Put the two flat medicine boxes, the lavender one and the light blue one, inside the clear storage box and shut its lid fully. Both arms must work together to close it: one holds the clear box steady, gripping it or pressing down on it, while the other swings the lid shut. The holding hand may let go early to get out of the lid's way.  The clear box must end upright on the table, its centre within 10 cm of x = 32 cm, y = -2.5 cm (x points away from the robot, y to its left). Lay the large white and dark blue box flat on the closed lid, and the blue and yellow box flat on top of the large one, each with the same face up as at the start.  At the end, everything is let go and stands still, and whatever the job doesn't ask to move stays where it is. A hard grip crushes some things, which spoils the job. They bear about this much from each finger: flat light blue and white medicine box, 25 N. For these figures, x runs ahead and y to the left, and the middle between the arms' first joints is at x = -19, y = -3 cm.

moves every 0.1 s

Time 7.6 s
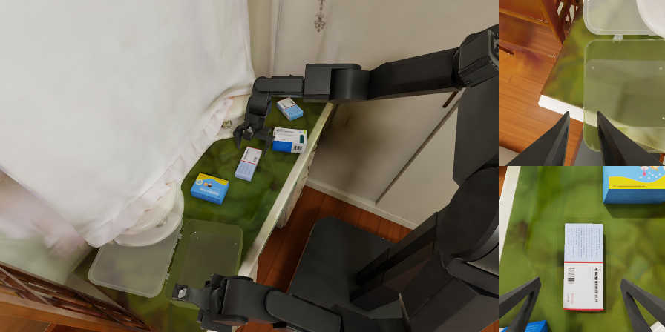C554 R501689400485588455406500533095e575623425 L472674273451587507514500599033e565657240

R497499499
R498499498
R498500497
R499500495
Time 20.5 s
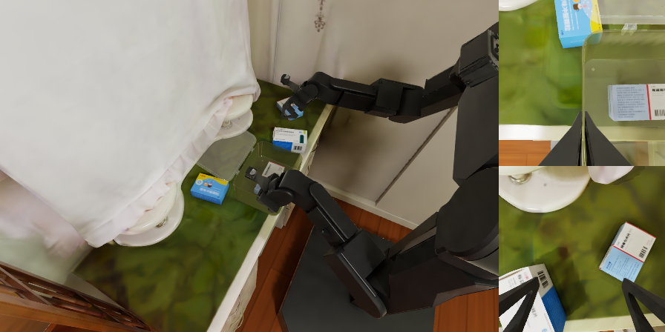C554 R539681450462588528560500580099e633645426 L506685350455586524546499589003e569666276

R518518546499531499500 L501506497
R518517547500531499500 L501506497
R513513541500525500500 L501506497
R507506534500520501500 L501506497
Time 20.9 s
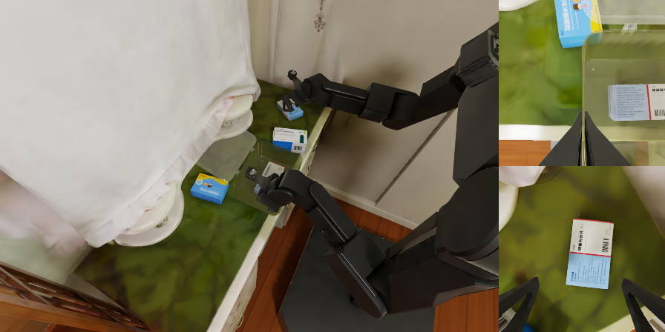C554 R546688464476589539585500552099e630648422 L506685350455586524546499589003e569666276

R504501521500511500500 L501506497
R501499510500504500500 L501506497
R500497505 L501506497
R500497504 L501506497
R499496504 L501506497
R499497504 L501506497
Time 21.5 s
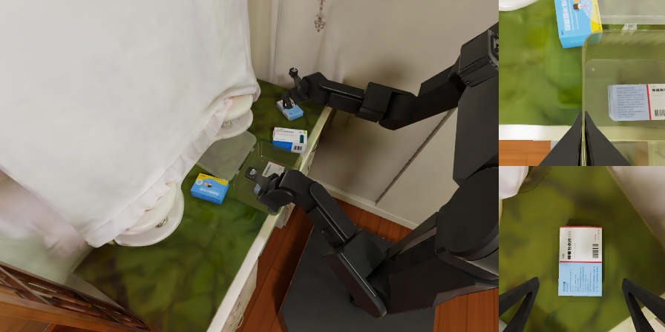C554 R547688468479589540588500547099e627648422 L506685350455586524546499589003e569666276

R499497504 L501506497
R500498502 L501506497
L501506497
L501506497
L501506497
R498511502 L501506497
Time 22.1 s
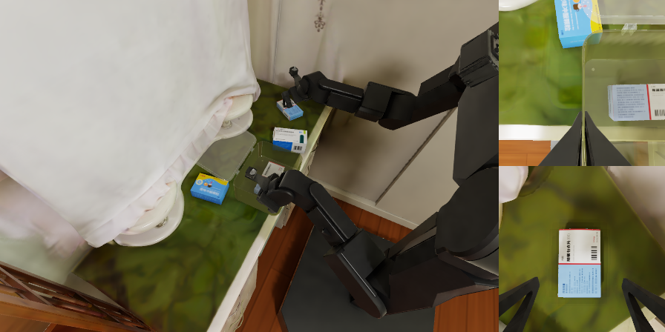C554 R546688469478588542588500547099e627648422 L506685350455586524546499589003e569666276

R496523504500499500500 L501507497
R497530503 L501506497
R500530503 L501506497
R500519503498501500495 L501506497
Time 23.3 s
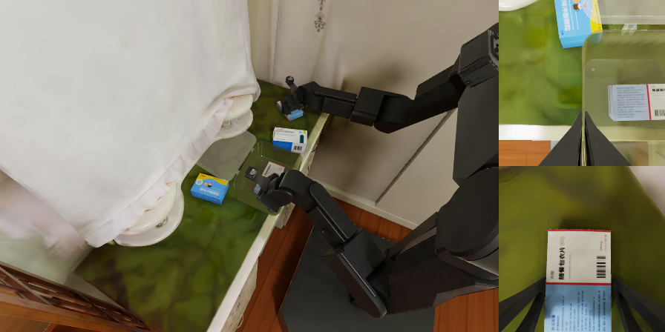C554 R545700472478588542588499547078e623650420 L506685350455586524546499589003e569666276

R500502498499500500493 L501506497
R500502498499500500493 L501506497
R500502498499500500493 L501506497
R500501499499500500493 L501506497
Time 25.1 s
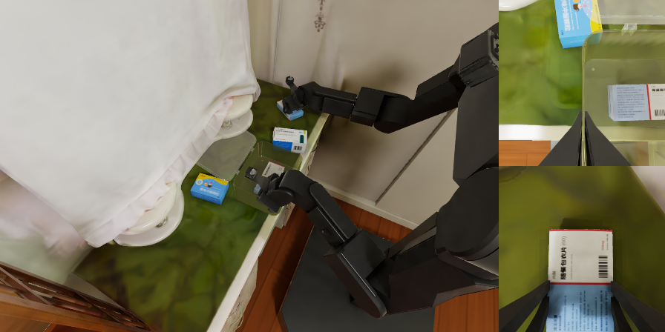C554 R545701471478588542588500547062e623650420 L506685350455586524546499589003e569666276

R500500500499500500495 L501506497
R500500500499500500493 L501506497
R501501500500500500506 L501506497
R501500501 L501506497
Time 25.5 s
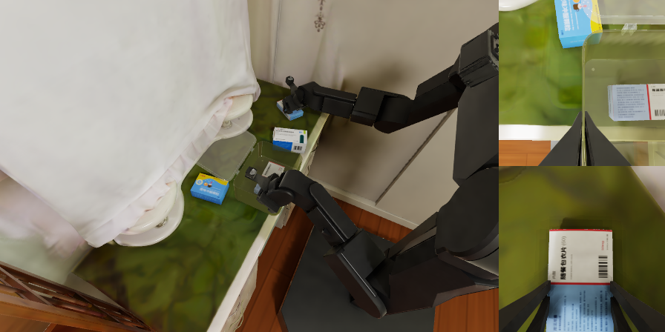C554 R545701471478588542588500547062e624650420 L506685350455586524546499589003e569666276

R500487499 L501506497
R499473498500498500500 L501506497
R493459486502487501500 L501506497
R489451475505476501500 L501506497
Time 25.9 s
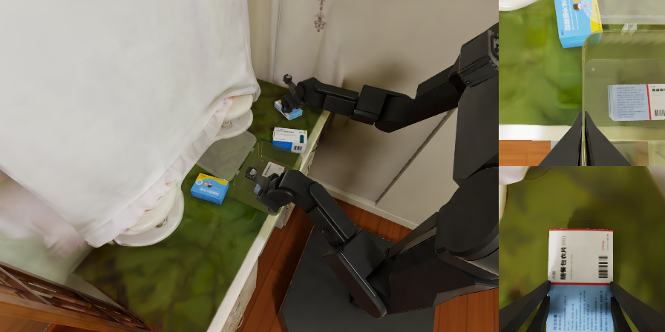C554 R541693464473590534583503556062e625649421 L506685350455586524546499589003e569666276

R492457468506470501500 L501506497
R493467462505469501500 L501507497
R492475457503469501500 L501507497
R491478456503468501500 L501506497
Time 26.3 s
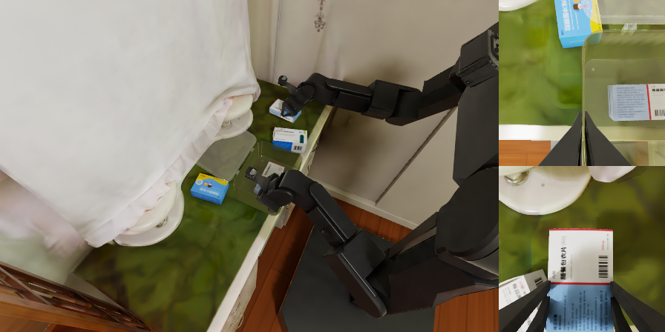C554 R535682447458588521551503586062e632645425 L506685350455586524546499589003e569666276

R492479459504468500500 L501506497
R493481459504469500500 L501506497
R491481459503469500500 L501506497
R489480459503469501500 L501506497
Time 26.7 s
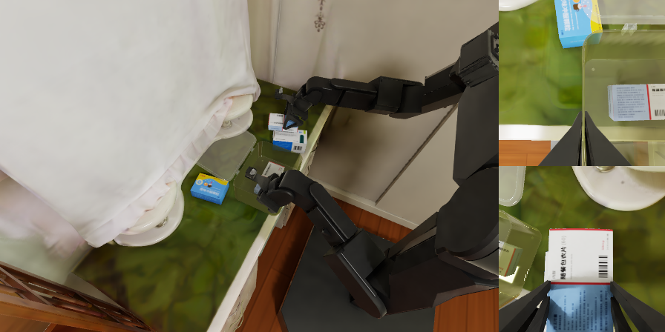C554 R532678426454589501508503600062e632641429 L506685350455586524546499589003e569666276

R487478462504469502500 L501506497
R489481462503469501500 L501506497
R489486461503470500500 L501506497
R488489462503470501500 L501507497
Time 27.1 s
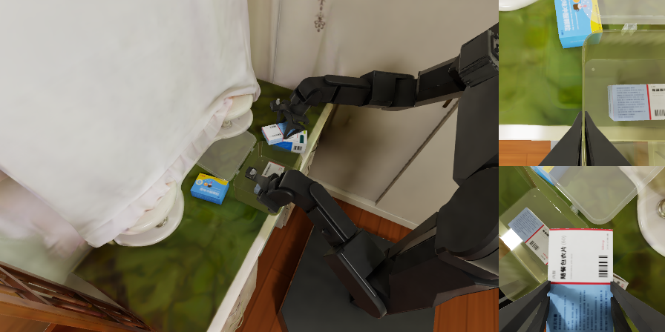C554 R526671408456588481463501593062e623637433 L506685350455586524546499589003e569666276

R486494460502470501500 L501506497
R485499459502470500500 L501506497
R483505455501470499500e454488501 L501506497
R484509456501470500500e452488498 L501506497
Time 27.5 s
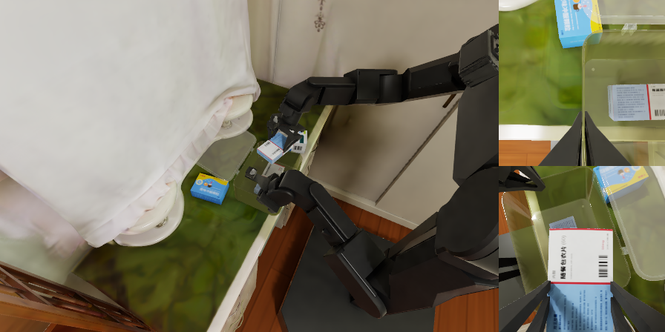C554 R521671389468588465426500567062e609634434 L506685350455586524546499589003e569666276

R489526469502475499500 L501506497
R492541477501480499500 L501506497
R496551488502490497500 L501506497
R496551494502498497500 L501506497
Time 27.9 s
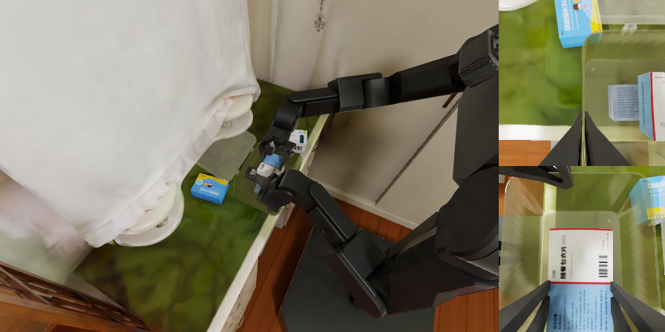C554 R517685380476587458412498547062e597634430 L506685350455586524546499589003e569666276

R497538496 L501506497
R502531495 L501506497
R505520497 L501506497
R505510499 L501506497
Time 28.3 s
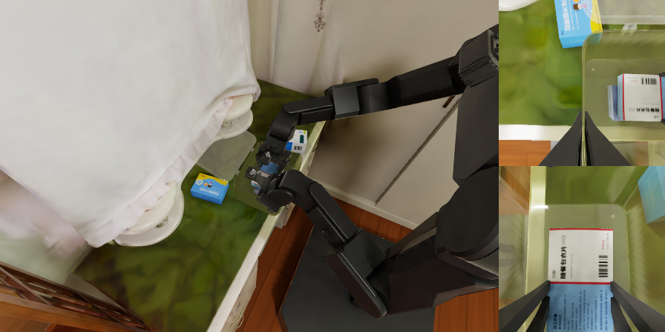C554 R515693378476588458412499548062e595637427 L506685350455586524546499589003e569666276

R504504501 L501506497
R503504501 L501506497
R503504501 L501506497
R504504501 L501506497
R503503500 L501506497
R503503500 L501506497
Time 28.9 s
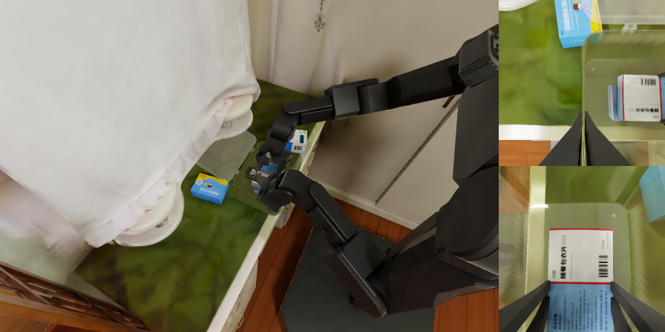C554 R515694378477588458412499548062e595637426 L506685350455586524546499589003e569666276

R502502500 L501506497
R502501501 L501506497
R502501500 L501506497
R502501500 L501506497
R502501501 L501506497
R501501501 L501506497
R501501501 L501506497
L501506497
R501501500500500500524 L501506497
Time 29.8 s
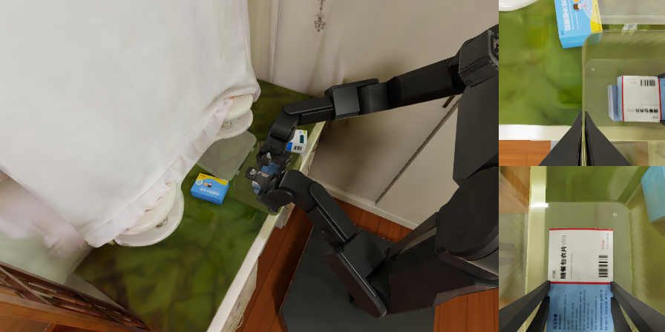C554 R516694378477588459412499548066e595637426 L506685350455586524546499589003e569666276

R501501500500500500524 L501506497
R500500501501501500515 L501506497
R496497502 L501506497
R496495501 L501506497
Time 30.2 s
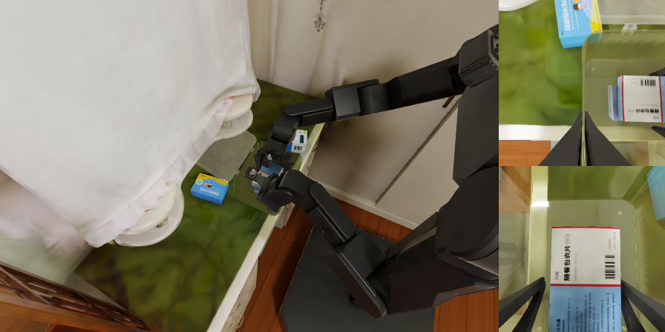C554 R517695378478588459412500548084e595637426 L506685350455586524546499589003e569666276

R497496501 L501506497
R497496501 L501506497
R499484504 L501506497
R502472508 L501506497
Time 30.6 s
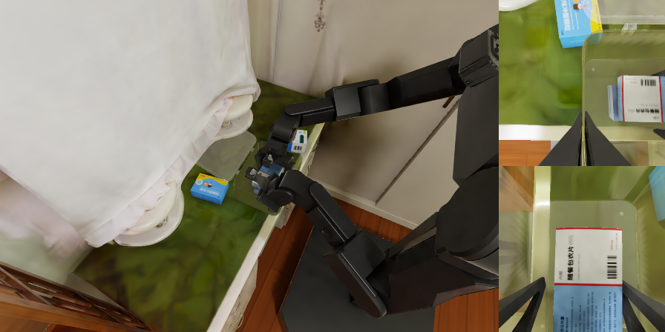C554 R518693377479589459412501547084e596637427 L506685350455586524546499589003e569666276

R502456517496506501500 L501507497
R500447531494514501500 L501506497
R496455537491521502500 L501506497
R495467533487525502500 L501506497
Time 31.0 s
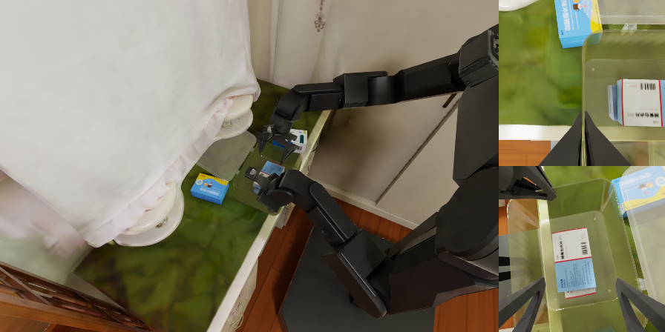C554 R516675386468583454424507565084e604634433 L506685350455586524546499589003e568666276

R497480528485527500507 L501506497e492499494
R501490526484526499507 L501506497e491498494
R498491526483526500509 L501507497
R494489529482526501506 L502507497
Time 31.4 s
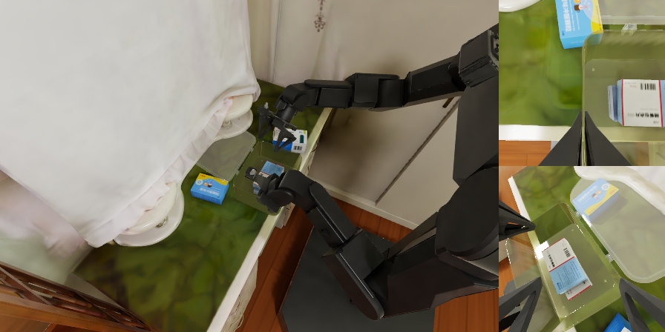C554 R514670395451572451453525584094e614638432 L506685350454586524545499589003e567666275

R492492528481525502508 L501506497
R490496529481524502505 L501506498
R487500527479523502500 L501505498
R483502527477523503500 L501506498
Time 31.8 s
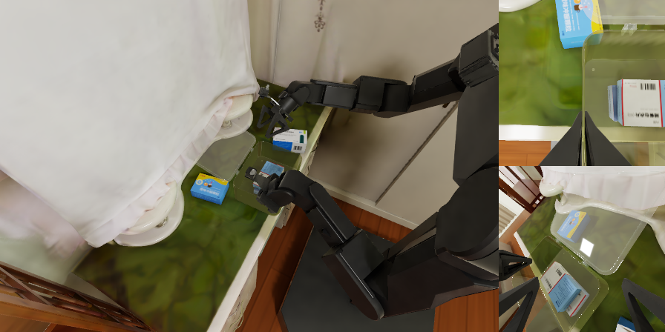C554 R509666407431555453479547586099e619642428 L506685350454586524545499589003e567666275

R478505520475522504500e497523473 L501506498
R476507516475521504500e491523470 L501506498e492499495
R469510507478518504500 L501506498e492498495
R465514499482514503500 L502507497
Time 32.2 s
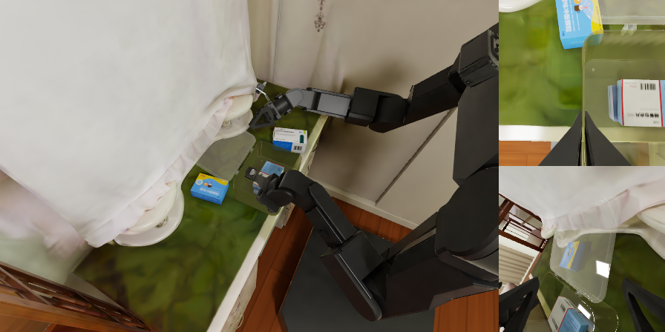C554 R499668411416536460496569572099e616649419 L506685350454586524545499589003e565665274

R465514487489507501500 L502506498
R465509480495502500500 L502506498
R479491485506497503500 L502504498
R493480485512494506500 L502503498
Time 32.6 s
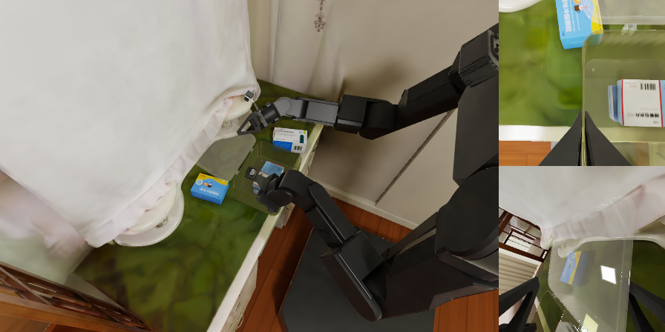C554 R489669406414534461496570571099e607650415 L506685349454586524545499589003e565665274

R500471489516488509500 L501503498
R500464490518481511500 L500503499
R510463494519481512500 L493503503
R520462494517483512500 L487504506
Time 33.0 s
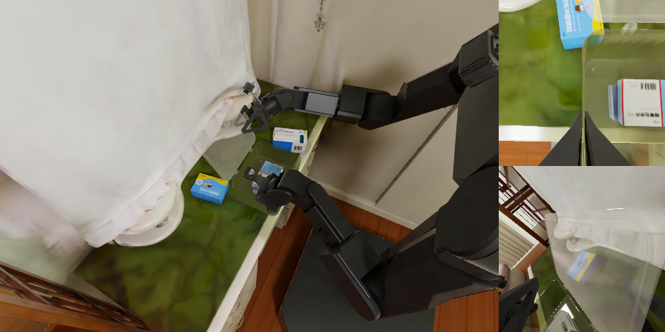C554 R491656401420530449468550580100e606646421 L505685350455586524545499589003e564665274

R531472490514486508500 L489504505
R500500500500500500500 L500500500
R500500500500500500500 L500500500500500500498
R501504499
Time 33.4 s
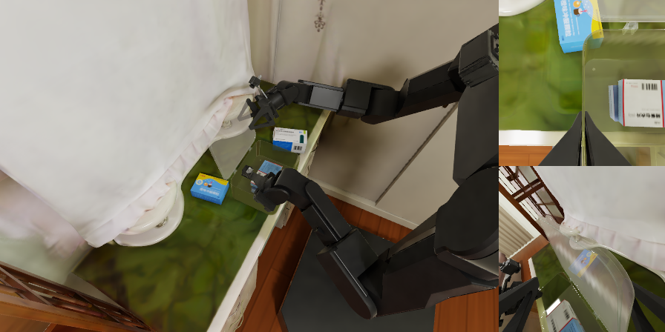C554 R495652401421531447462543582100e609644425 L504685351455586524546500589003e563665275

R504495497 L500497501
L500498500
L500498500
L500498500
R509500497503497501500 L499497501
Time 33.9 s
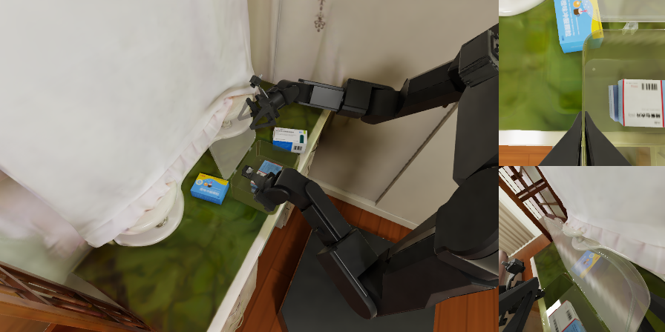C554 R495651400422530445460542581100e610644425 L504685351455586524546500589003e563665275

R517499493505494503500 L498495501
R521495492505494502500 L497496500
R522497491503495500500 L498497501
R520494489502497499500 L497497501
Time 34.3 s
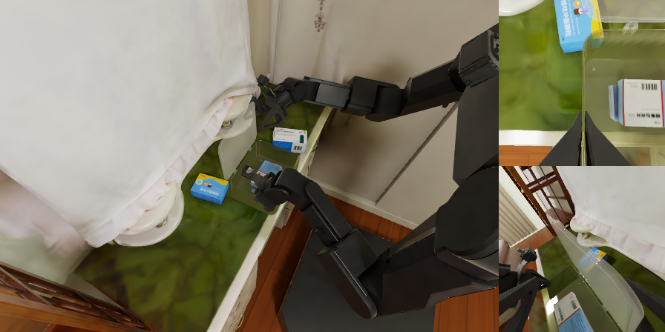C554 R502649397425532442453536581100e614643427 L504685350455586524546500589003e563665275

R519492490501500498500 L497497501
R518492489 L496497502
R518492489501500500500 L495497503
R516495492 L496498503
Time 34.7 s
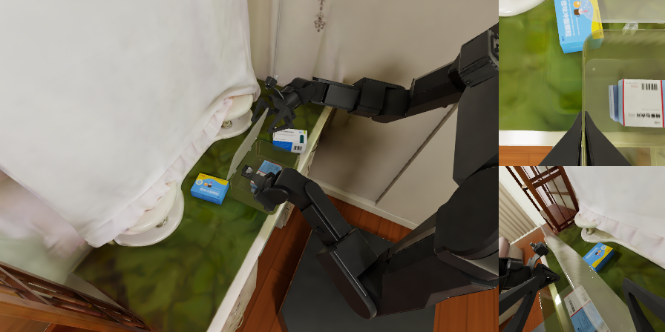C554 R508647392426534442454536581100e619644426 L504685351455586523546500589003e563665275

R516495494501501500500 L496499502
R510497500 L497500502e492498499
R505498503 L498500502e492498499
R501499506 L497500500
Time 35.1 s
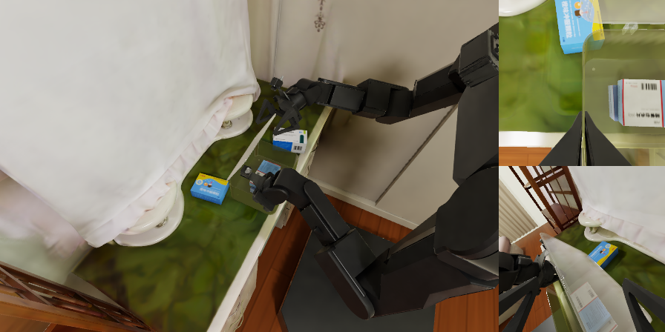C554 R511646390426534442454536581100e622645426 L503685351455586524545499589003e561665275

R500499506 L498500500
R500499506 L498500500
R501500505 L498500500
R501501503
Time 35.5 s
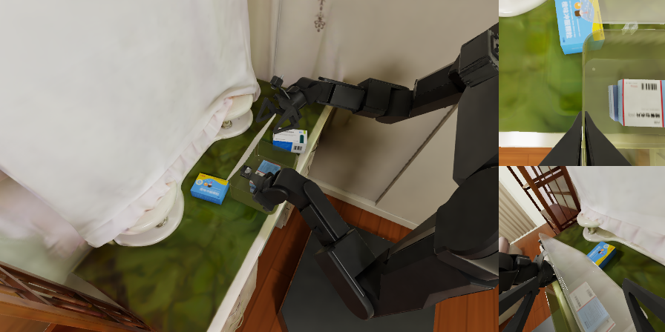C554 R511645391425534443454536582100e622645426 L503685351455586524546499589003e561665275

hold
hold
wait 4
L500500500500500500520
L500500500500500500520
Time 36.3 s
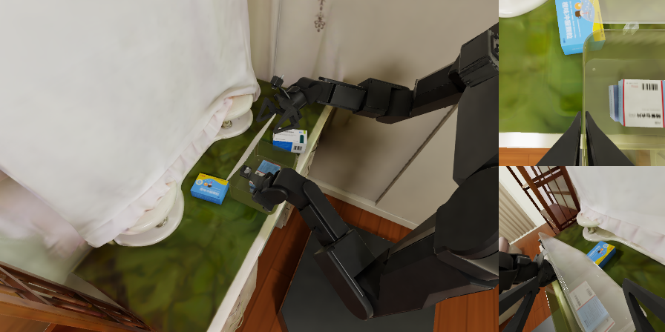C554 R511646391425535443455536582100e622645426 L502685350455586523546500589012e561664275

L500499501500500500516
L501498502
L501497503
L501498502
L501498502
L506486499
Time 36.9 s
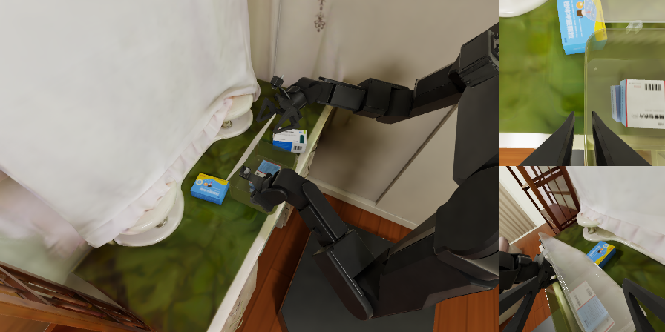C554 R511646391425535443455536582100e622645426 L502685350455586523546500589021e560664275

L511475496
L509465490502500502500
L508466483502501502500
L497475463501500503507
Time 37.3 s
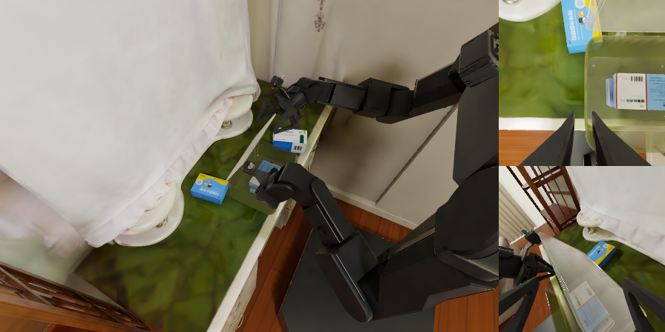C554 R511646391425535443455536582100e623645426 L505674346456586524546499589022e559664272

L487482448501500503507
R511499493501501499500 L485492455500498501507
R523499486502501498500 L484495469499496501500e502497482
R538505474503500497500 L476496506503494500506e494502519
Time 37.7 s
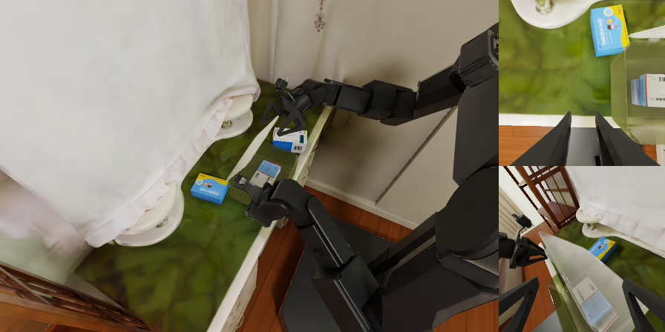C554 R516647389425538446458536584100e628646424 L498671332453585522544501590030e556662263

R544511472504501495500 L465496527505491500505
R542522471502501495500 L453501545504490500540
R537529474502501496500 L444503546503488501540
R528538479501502494500 L447517546500491499540
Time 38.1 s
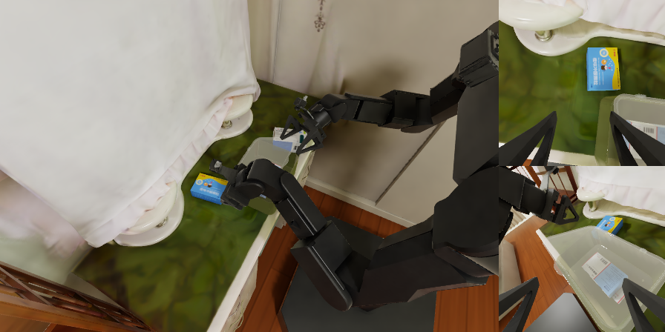C554 R531658381426546452465535587100e641649419 L480669349447582522533496594071e547660281

R524543481501502493500 L451526546498494498535
R515538483500501494500 L457536543497498498523
R509533485499501495500 L462542542496501497510
R505517495499500497500 L473540531495501497500
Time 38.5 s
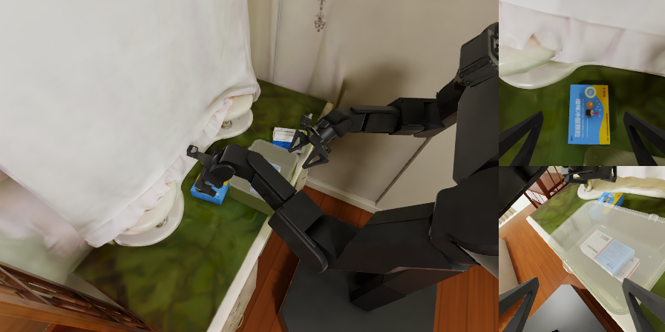C554 R537671378427553456470534589100e648650415 L461678366444581519531498595099e536653298

R505502497498500498500 L482534523496501496500
R506493515504504499500 L494522511498501496500e486488509
R508490531510507499500 L501513502498500497500e490493500
R512498555517513497500 L501504499
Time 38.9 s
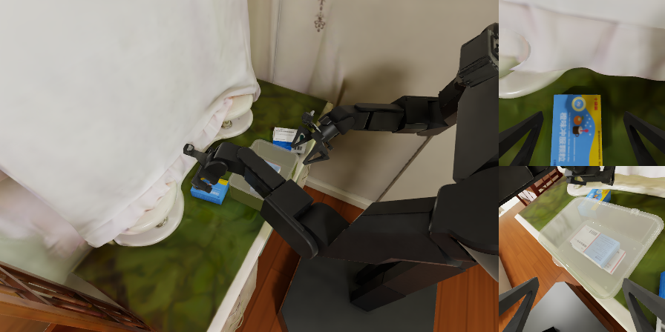C554 R539671387426558467479526594100e651648416 L459684372447583519532499595099e531648303

R513507568519517495500 L498503495
R513517567516518491500 L498503496
R511521565515519489500e505498500 L498502497
R506519551511515491500e499502497 L499502498
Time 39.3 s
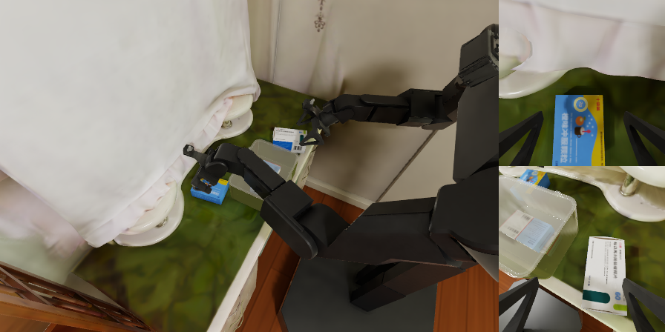C554 R544676414430571502506503600100e656644419 L459685371447583518532499595099e531648302

R504518537505512493500 L499501498e492496495
R500511517502506497500 Le492496496
R497504505 L497498498
R496500499
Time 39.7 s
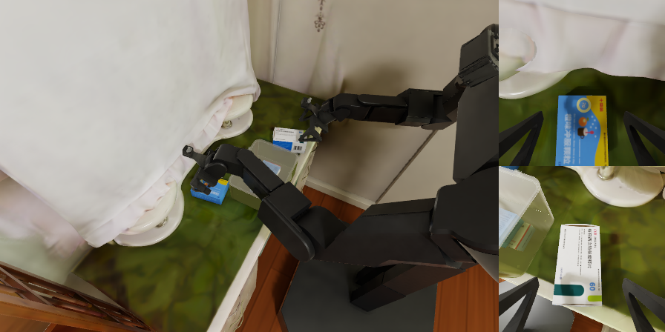C554 R546681421434575510513498599100e656644419 L458685371447583518532500595099e529647301

R496499498 L502500502
R496499498 L502500502
R496499498
R496499498 L501500502
R497499499
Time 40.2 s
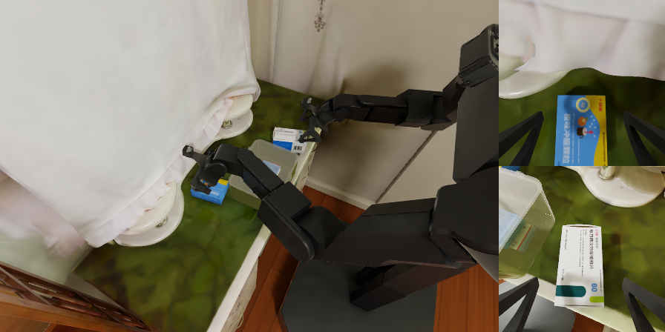C554 R546681420434575509513499599100e656645418 L458685371447583518532500595099e529647301

R498499500
hold
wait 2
R496511501 L496512499
R493522501 L491523499
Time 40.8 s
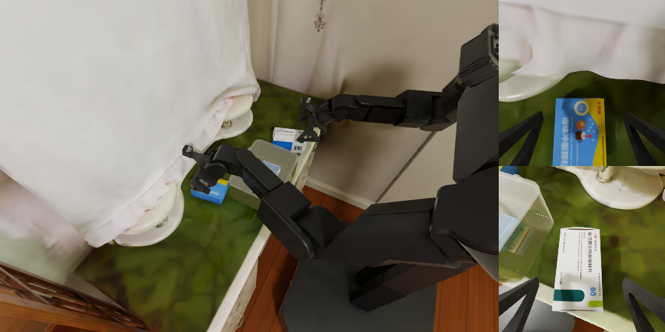C554 R544682422433573511514499599100e655646418 L457687372446582519532499595099e529647301

R494529500 L492530497
R496530496 L495530497499499497500
R498522496 L499520501
R499514496 L502512503
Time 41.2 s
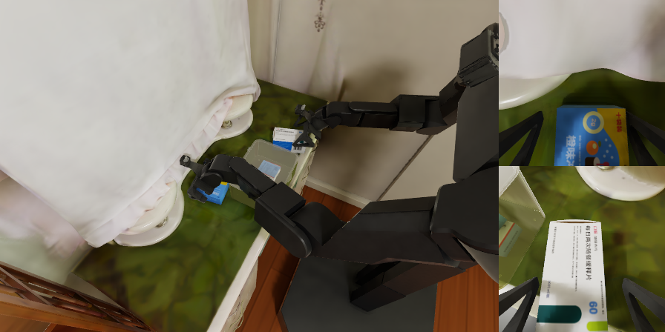C554 R542690423434574511515499599100e652648416 L454696369446583517532501595099e527645303

R500509496 L502506505
R499508495 L501504504e495495502
R499508494 L501504504e494495502
R499507494 L498503501
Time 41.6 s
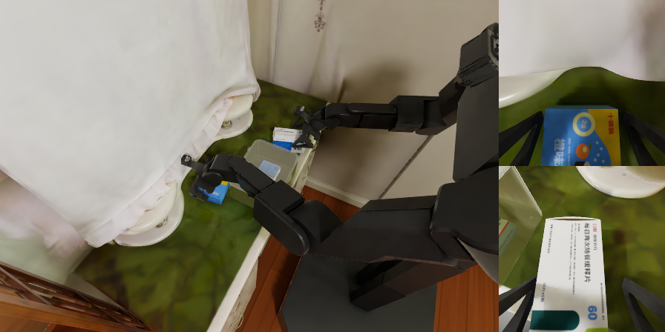C554 R542692423434574511516499599100e651648416 L454697372447583519532498595099e526644304

R500505494499499499460 L499503499499500500460
R500504494500499499460 L501504498499500500460
R500503494500499499460 L501502500499500500460
R500502495500499499460 L501502500500500500460
